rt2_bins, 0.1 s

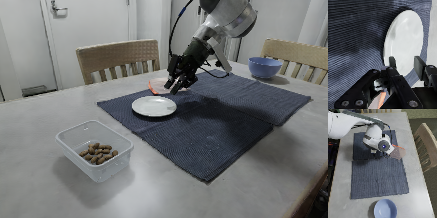R 655 68 57, 3 69 -72, 5 72 69, 33. Camera 188 513 314, 66 -59 -46, -65 -76 5

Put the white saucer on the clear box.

0 128 128 128 128 128 128 158
